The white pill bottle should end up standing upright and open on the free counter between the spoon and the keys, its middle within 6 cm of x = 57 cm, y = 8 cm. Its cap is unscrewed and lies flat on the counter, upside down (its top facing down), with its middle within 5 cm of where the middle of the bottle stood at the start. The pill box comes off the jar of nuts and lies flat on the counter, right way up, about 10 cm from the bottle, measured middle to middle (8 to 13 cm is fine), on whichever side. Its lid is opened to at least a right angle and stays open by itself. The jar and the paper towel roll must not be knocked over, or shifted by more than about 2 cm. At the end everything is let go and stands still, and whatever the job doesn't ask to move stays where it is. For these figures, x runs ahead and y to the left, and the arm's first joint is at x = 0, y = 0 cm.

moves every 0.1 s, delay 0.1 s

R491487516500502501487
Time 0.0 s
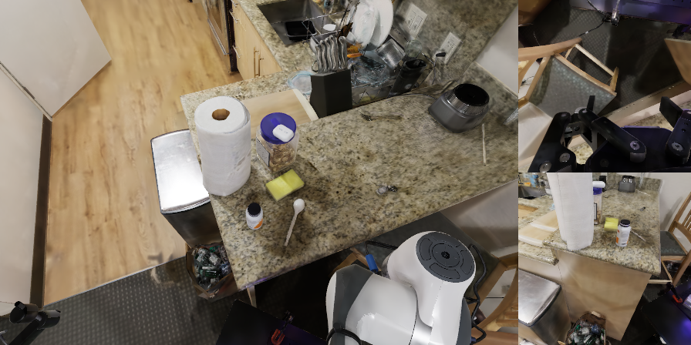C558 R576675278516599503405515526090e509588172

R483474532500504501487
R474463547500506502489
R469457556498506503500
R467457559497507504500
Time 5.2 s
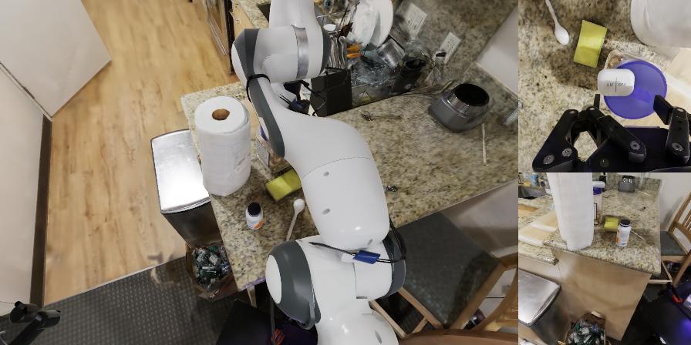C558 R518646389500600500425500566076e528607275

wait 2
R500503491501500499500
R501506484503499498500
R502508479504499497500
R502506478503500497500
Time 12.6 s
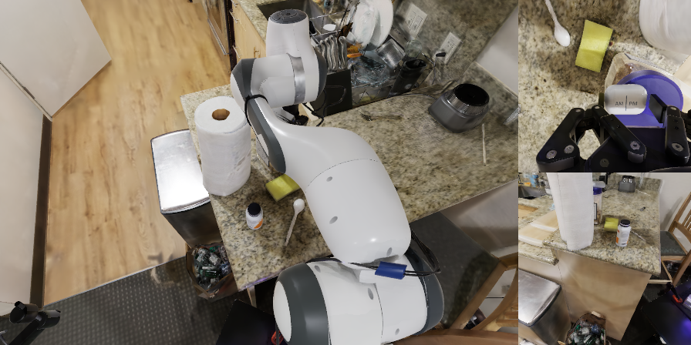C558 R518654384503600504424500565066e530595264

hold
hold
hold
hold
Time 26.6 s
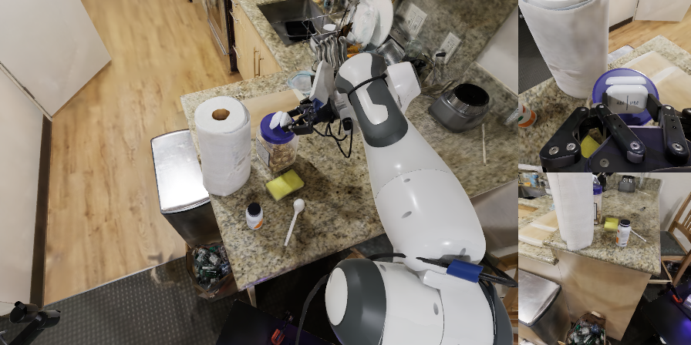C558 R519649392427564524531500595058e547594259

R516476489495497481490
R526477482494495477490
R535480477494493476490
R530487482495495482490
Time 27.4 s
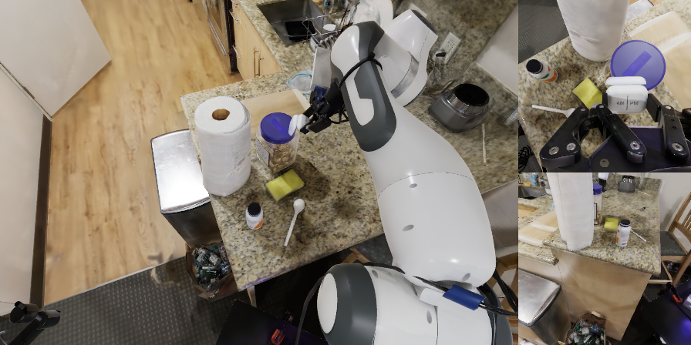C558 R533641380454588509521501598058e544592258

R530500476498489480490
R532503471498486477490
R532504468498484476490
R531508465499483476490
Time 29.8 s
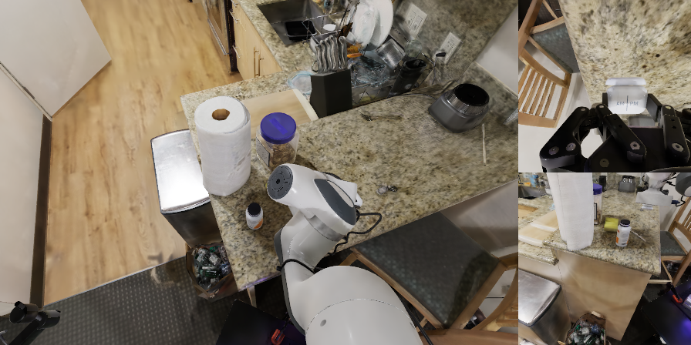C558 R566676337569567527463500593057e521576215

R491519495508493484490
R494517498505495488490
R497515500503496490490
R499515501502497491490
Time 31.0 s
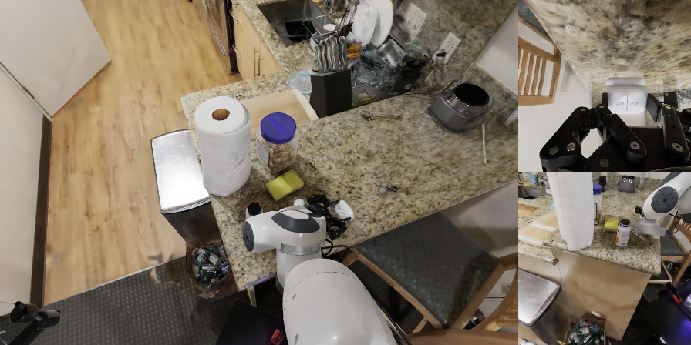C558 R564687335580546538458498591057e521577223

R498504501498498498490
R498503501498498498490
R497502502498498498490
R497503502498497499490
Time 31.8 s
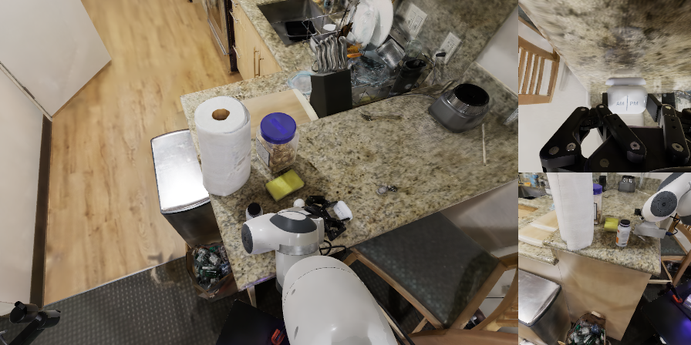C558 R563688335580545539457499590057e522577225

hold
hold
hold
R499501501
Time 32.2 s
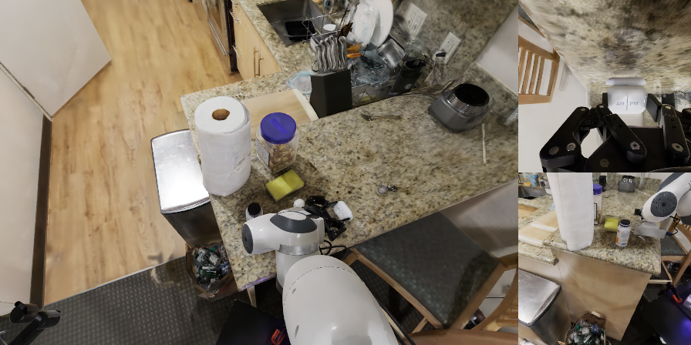C558 R563688335580545539456500590057e522577225

R499503501
R499503501
R500503501
R500502501500500500517
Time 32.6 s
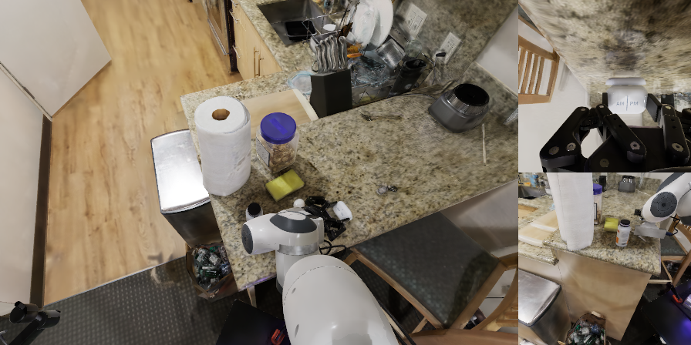C558 R563689335580546539456501590057e522577225

R500501501501500500517
R500500501501500500517
R500500500501500500511
hold
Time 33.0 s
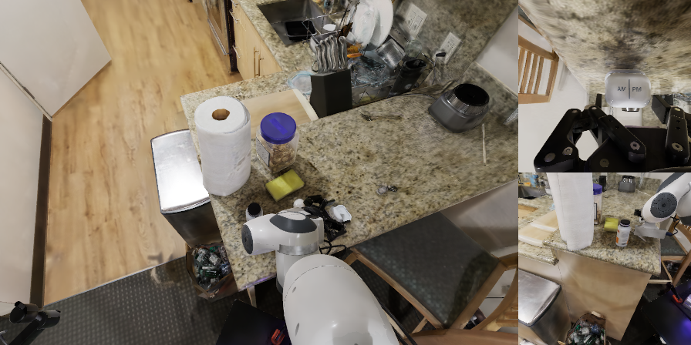C558 R563689335580545539456501590075e522577225

hold
hold
hold
hold
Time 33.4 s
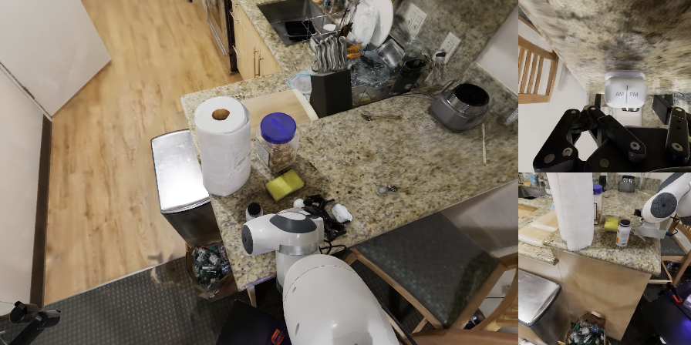C558 R563689335580545539456501590075e522577225

hold
hold
hold
R497492498493499505500
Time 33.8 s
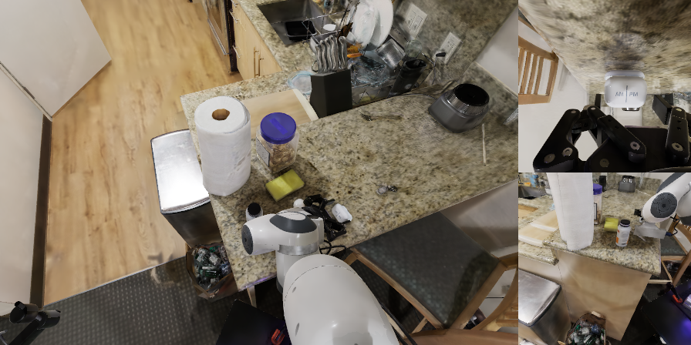C558 R563689335580545539456500590075e522577225

R494483496487497510500
R493478496481494514500
R495471499480490516500
R498472500480487516500
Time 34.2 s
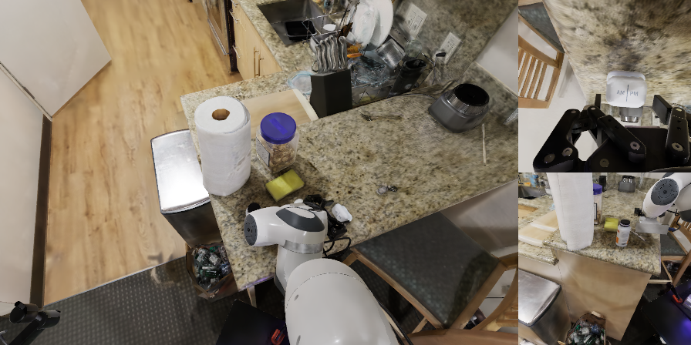C558 R562687334574559533453509588075e521577220

R500476501480486517500
R501482503480485516500
R501486505480485516500
R501490507481483516460
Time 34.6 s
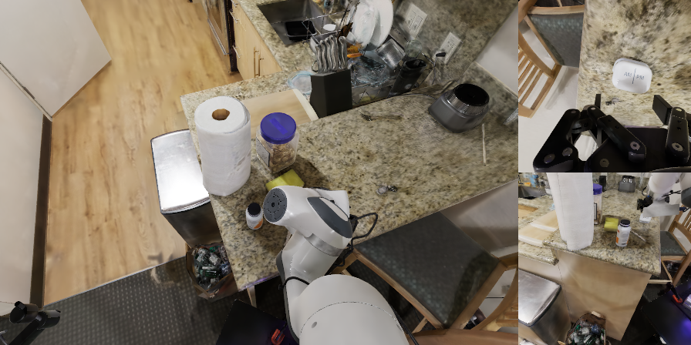C558 R564681334560575526442519579075e520576214

R500493508482482516460
R500495509483481517460
R500498510483481517460
R500499511484481518460
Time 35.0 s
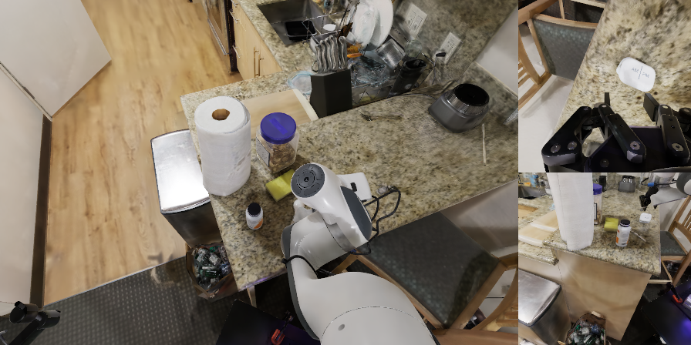C558 R566680334544587520427522564043e523576214

R501500510484481518460
R501500511484480518467
R501499511485479518476
R502498512486479518485
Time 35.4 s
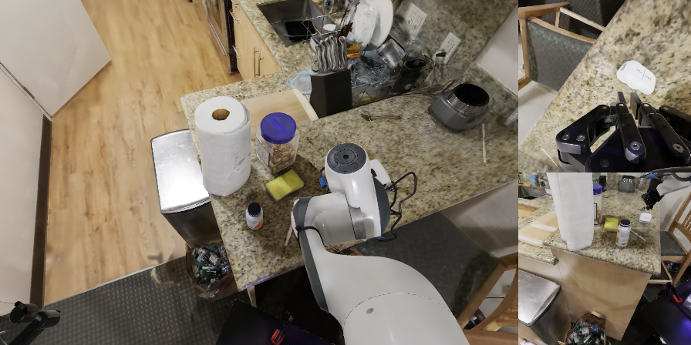C558 R568681335529595513415519549010e527576217

R502498512487478518495
R504499514489478518500
R505501515490478519500
R505503515491478520500
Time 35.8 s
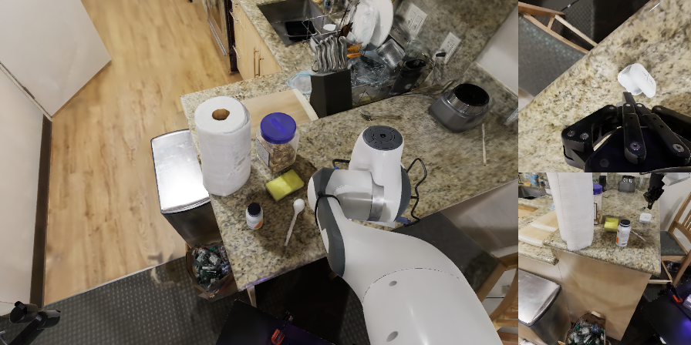C558 R570681335512599504405510529000e531577224

R506504516491478521500
R506504516492478522500
R506505517494479522500
R505505516496479522500
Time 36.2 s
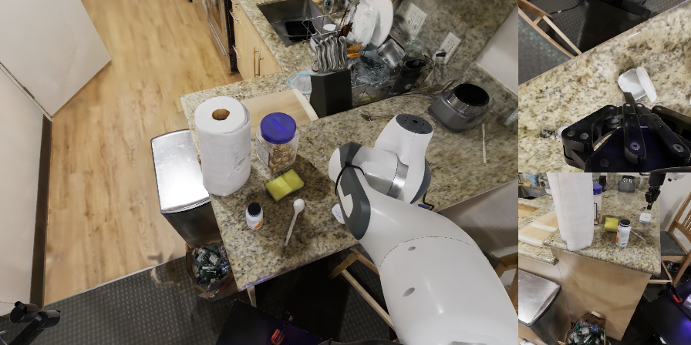C558 R572683336493600494401494509000e536579233

R503504515497479522500
R500504513498479523500
R498503513499479523500
R498502512501480524500
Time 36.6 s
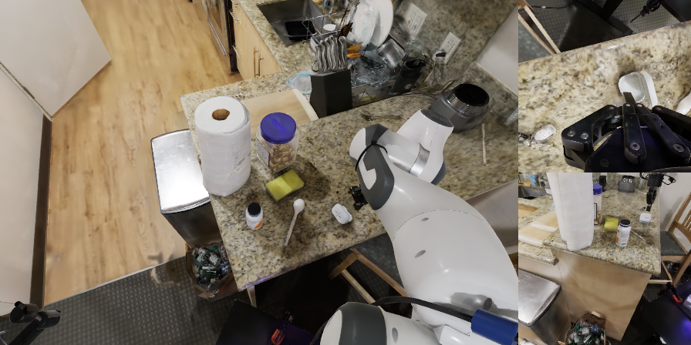C558 R573686337475596485404474490000e541583243

R498502513502480524500
R498502513502481525500
R497502513503481525500
R497500514503486519500
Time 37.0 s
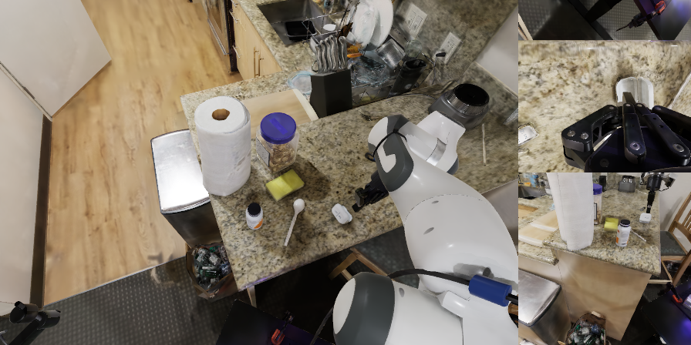C558 R573688336459588477416454473000e547588250

R498498515504492512500
R497495514504496507500
R495492513504498505500
R495490511503499504500
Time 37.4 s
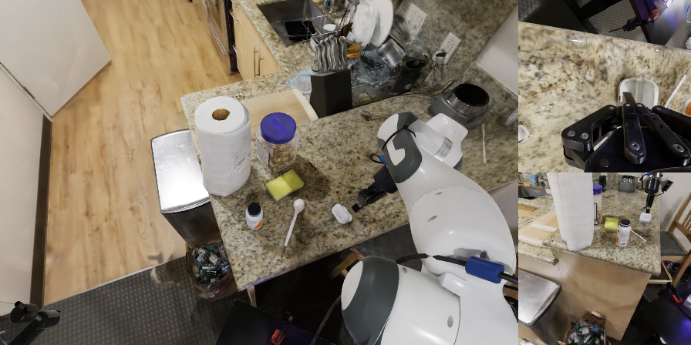C558 R573691337452584473423445466000e551593256

R496491510503499504500
R498494508503499503500
R499498505
R500500502
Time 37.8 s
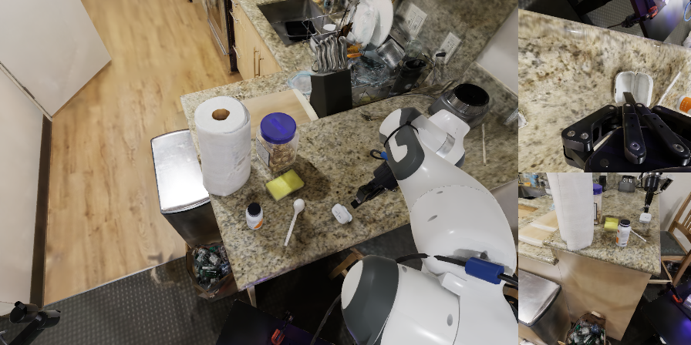C558 R572688339450583475425444463000e552593256

hold
hold
hold
hold
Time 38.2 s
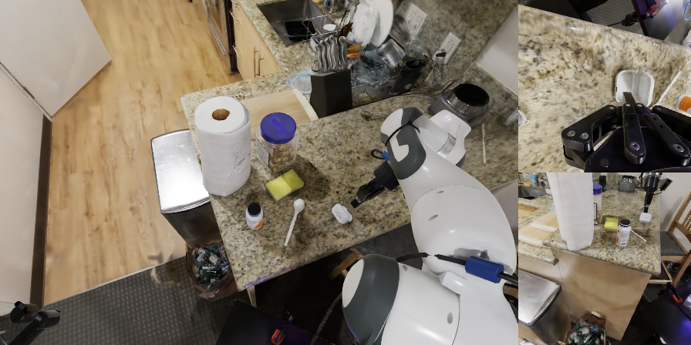C558 R572688340449583475426444463000e552593256

hold
R494511495
R489520490
R488524489
R487526489
R487525491
R490518493
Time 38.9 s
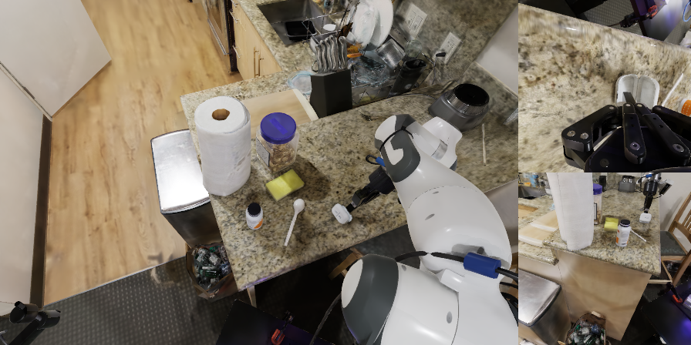C558 R569694338449582474427442464000e552593256

R492515495
R494513496
R495510496502501498514
R495507495502501497506
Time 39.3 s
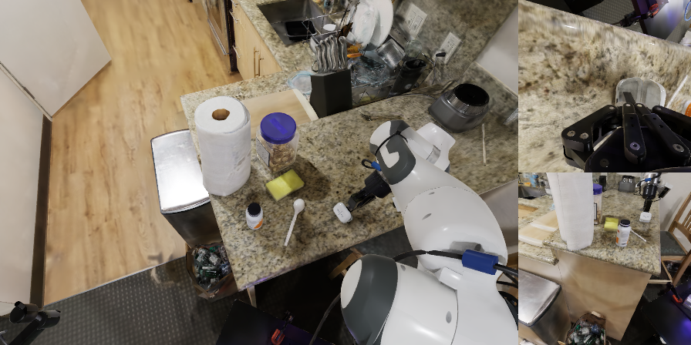C558 R567697337448581474427441464003e551593256

R495505495502501497512
R495506494501501497500
R493504493501500497516
R493504492501500497510
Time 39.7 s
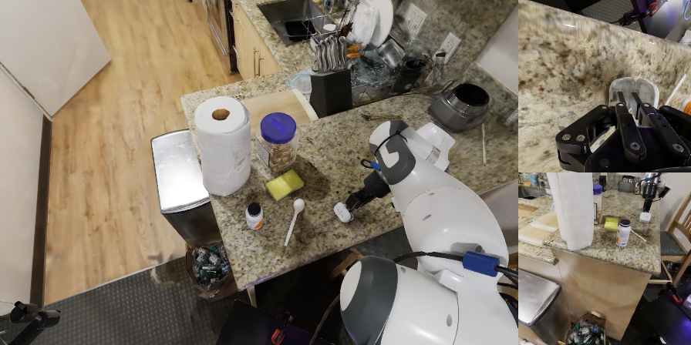C558 R566696337447581474428441464017e551593256

R492504492501501497515
R493505492501501497508
R493505492501501497512
R494505492501501497506
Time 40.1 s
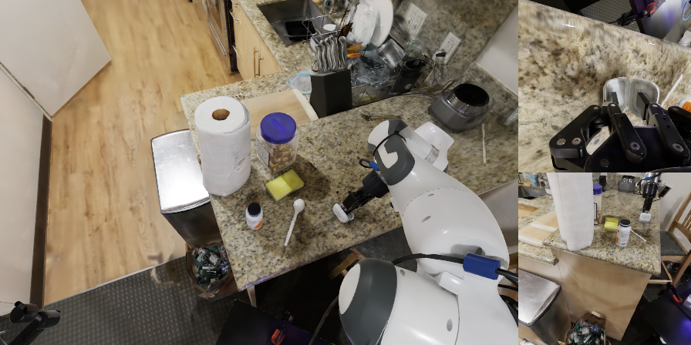C558 R565695336448581474428441463034e550592255

R494506492501501497500
R496507493501501496500
R496507493501501497500
R496507493501501497500
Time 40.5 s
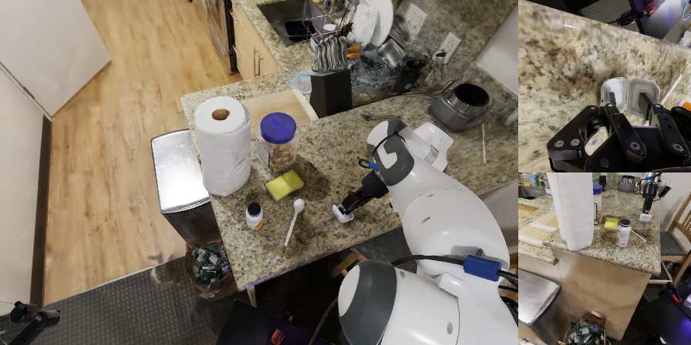C558 R564695336448581474428442463039e550591254

R496507493501501497500
R496506493500501497500
R497506493
R498506494
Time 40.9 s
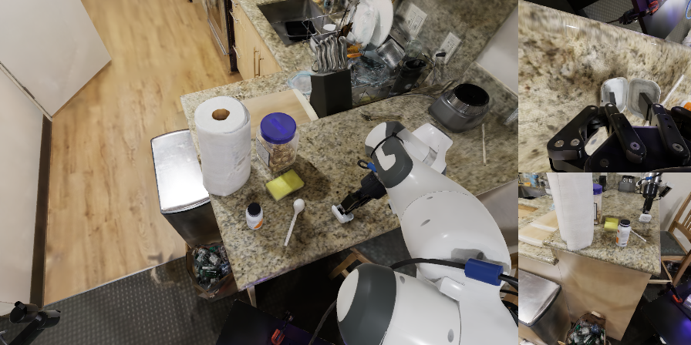C558 R563695335449583476426444462039e549590253

R500506495
R502506496
R502506497
R502506497
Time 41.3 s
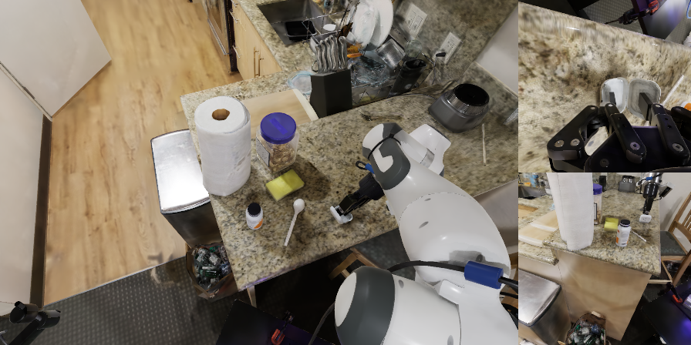C558 R563695335450583476426444463039e548589252

R502506497
R502505497
R502505497
R502505497
R502505497
R502505497
R501500498499500500488
R500495500499500500488
R506485504499500500491
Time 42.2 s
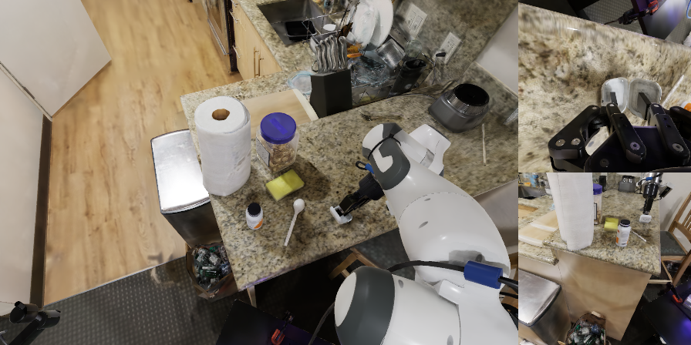C558 R562695335450583476426444463031e548589252

R514474509
R519455510500502498500
R522438509501505496500
R515429506502510492534
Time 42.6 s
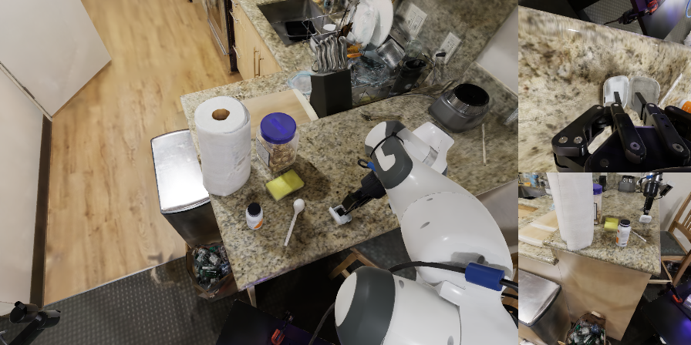C558 R564692336450583477425445464026e547589251

R506426503503514489534
R488437498503515488531
R473451493502515488522
R464465491502513488513
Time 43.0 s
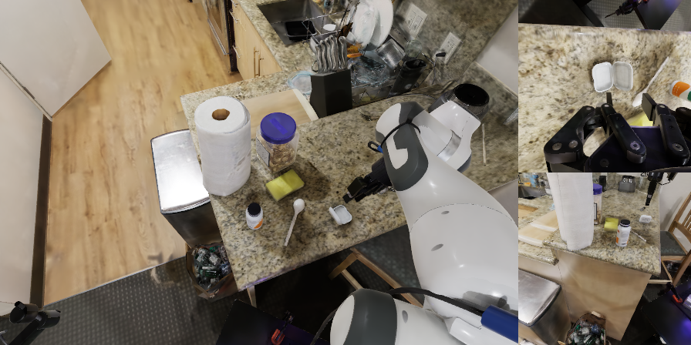C558 R565674338455588487416453473051e543584243

R459476490502513487505
R457481490502513487500
R457483490502513487500
R457484490501514486500
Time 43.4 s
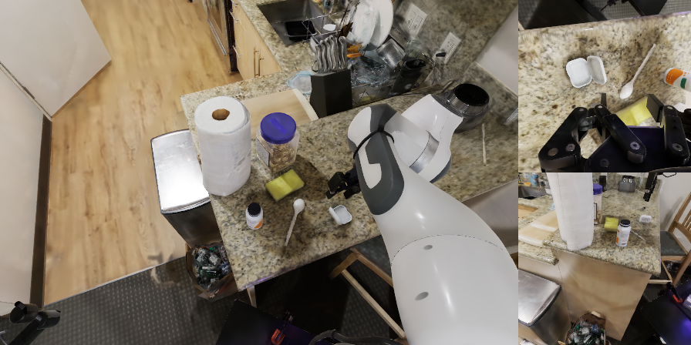C558 R550667337464593495408464486061e534578230

R458485490501515485500
R466487492501513487500
R466488492501514486500
R466488493501516485500
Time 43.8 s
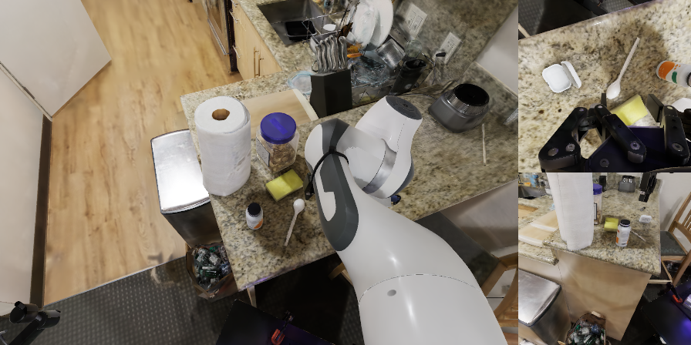C558 R537666335474596498404474497061e528576221

R475489495500514487500
R471489496500514487500
R468488497499514487500
R471489498499513488500
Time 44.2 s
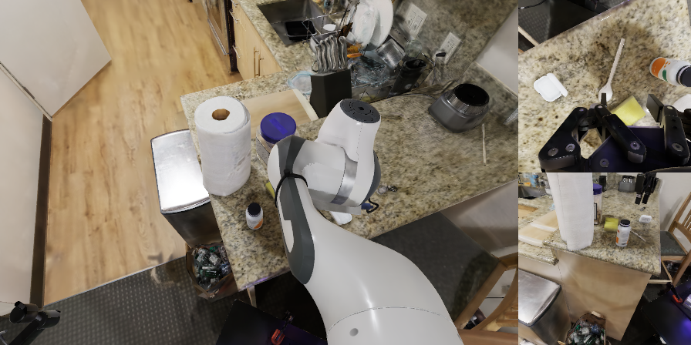C558 R527665333485599500402485512061e524576215

R466489499499511489500
R464489499500510490500
R461489499500510490500
R472489501500507493500
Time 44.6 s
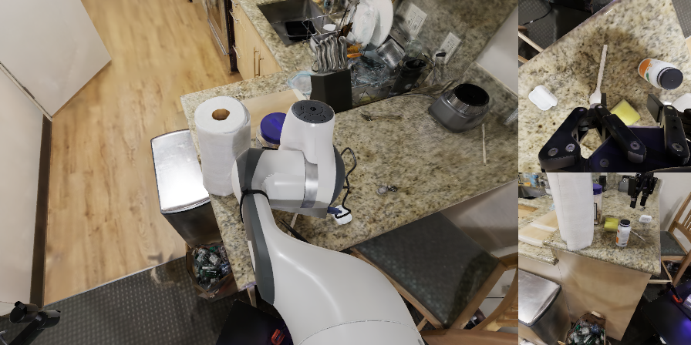C558 R513665331495600500403496524061e521576213

R474490502500504495500
R478491503500502497500
R479492504
R483492505
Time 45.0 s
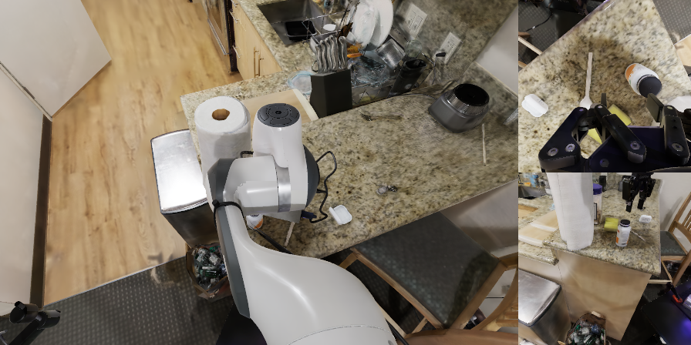C558 R506666330498600500404498527061e520576213

R485494506
R487495507
R488496508
R488497508
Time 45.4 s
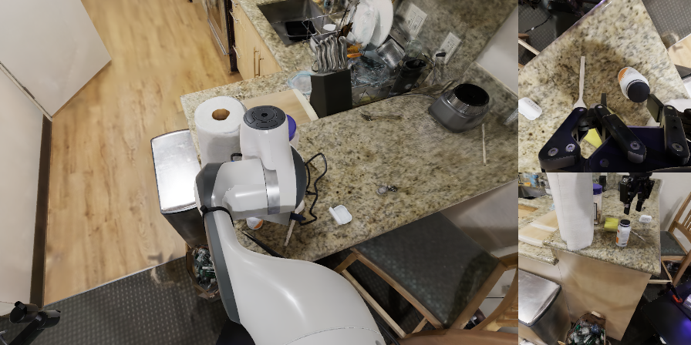C558 R501666329499600500404499527061e519576213

R489497508
R490497508
R491496508
R491496508
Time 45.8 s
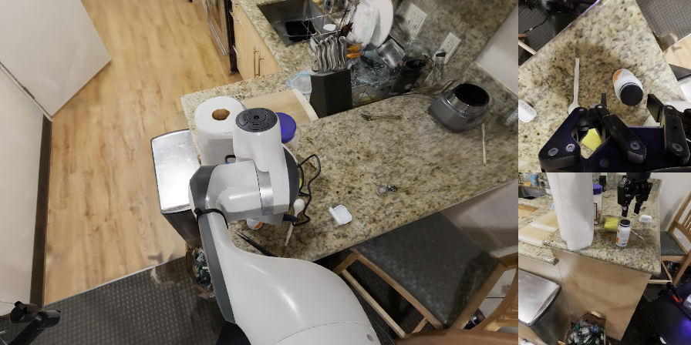C558 R498667329498600499404499527060e519576214

R494495508
R496494508
R498493508
R499492508
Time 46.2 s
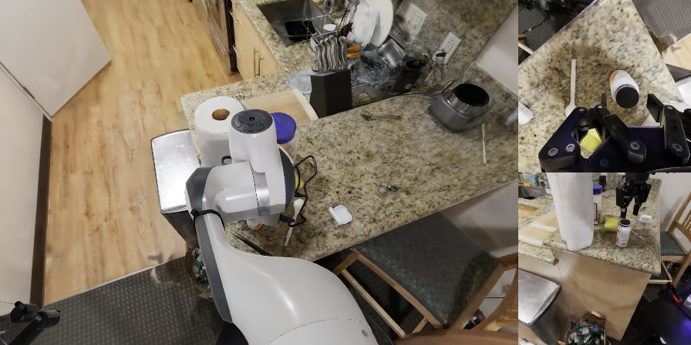C558 R496668329499600499404499527060e519576214

R499492508
R499493507
R500495505
R501497502
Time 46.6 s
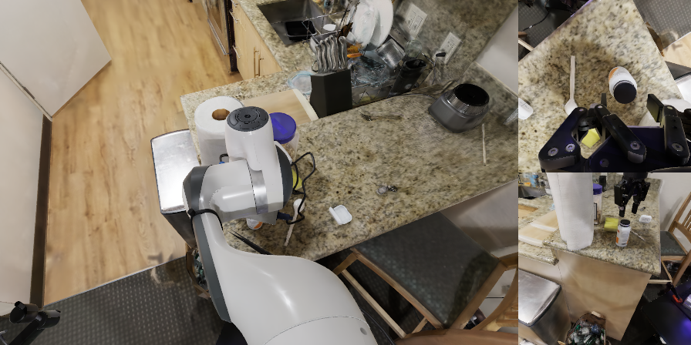C558 R496666331500600501404499527060e519576215

R502499499
R502500497
R501500497
R500499497
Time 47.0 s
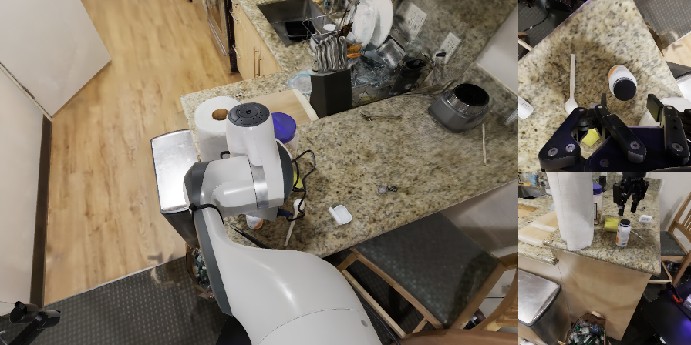C558 R496666332500600500404500528060e519576216

R500499498
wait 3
R500506499
R500510499
R499512499
R499515499
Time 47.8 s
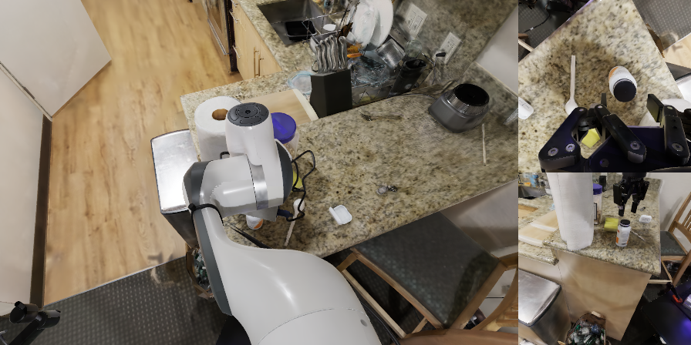C558 R496667331500600499404500527060e519576216

R499516500
R500517501
R499517502
R500514502
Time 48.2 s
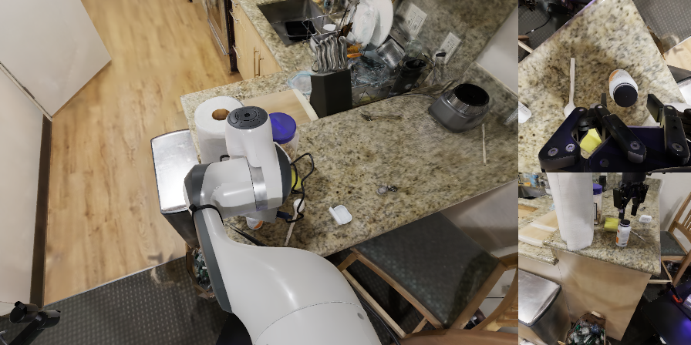C558 R496670330500600497404500527060e520576217

R500513502
R500511503
R500510503
R500509503
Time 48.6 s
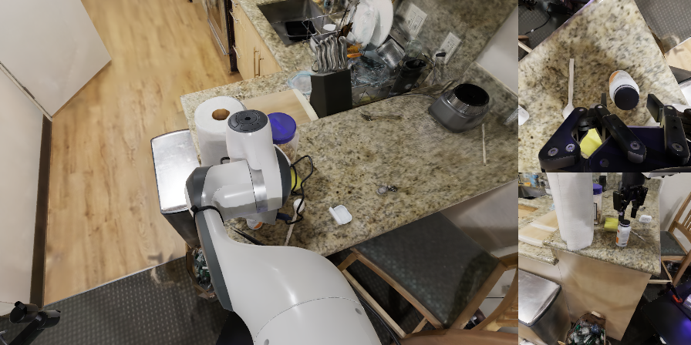C558 R496671330500600497404500527060e520576218

R499509502
R499508502
R500507502503501500460
R500507503503501500460
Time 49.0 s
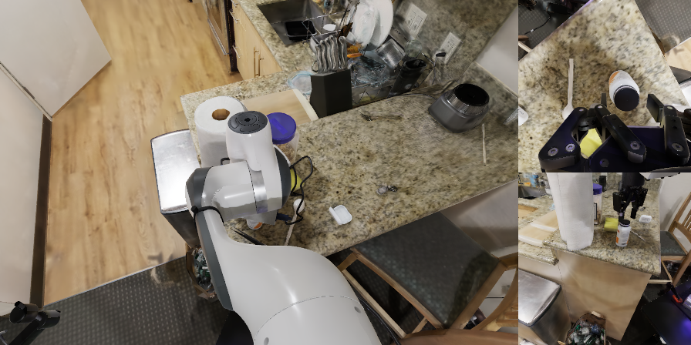C558 R495672330500600497404500527059e520576218

R500506503503501500460
R500506501502501500460
R500504500501500500462
R500503498501500500464
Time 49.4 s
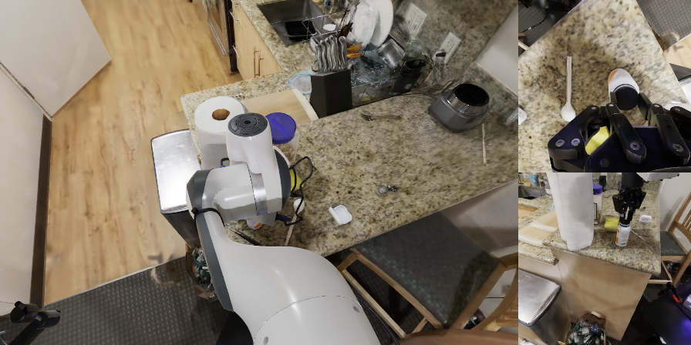C558 R495673331500600499404500527037e520576218

R500503498500500500464
R500503498500500500464
R500503498
R500503498
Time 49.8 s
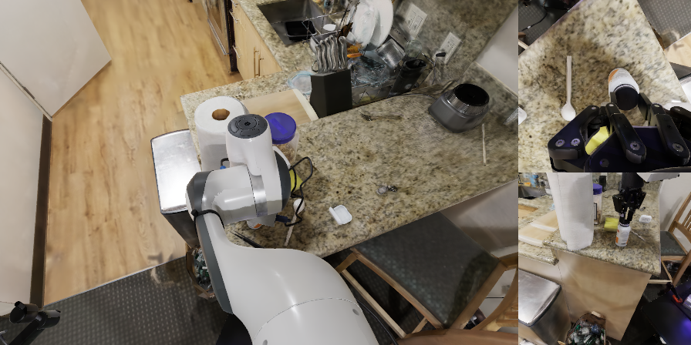C558 R495673331500600500404500528037e519576217

R500503498
R500503498
R500503498
R500503498
R500503498
R500503498
R500503498
R500503498
R500503498
R500503498
R500503498
R500503498
R500503498
R500503498
R500503498
R503492499499501500490
R506480500499503500490
R517470505499508500490
R528460510499512500490
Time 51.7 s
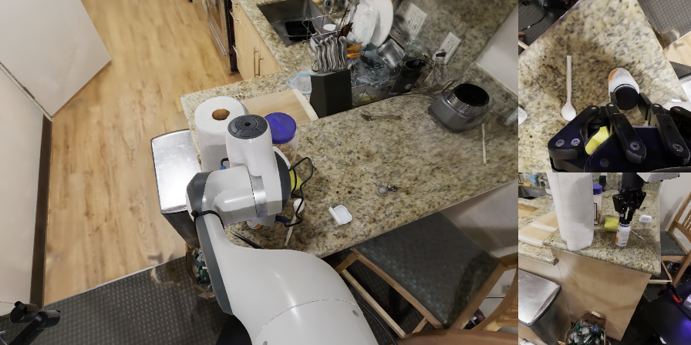C558 R496673331500600501404500529037e519576217

R539458515499516500490
R544461519499518500490
R543468519498517500490
R542475519498517501490
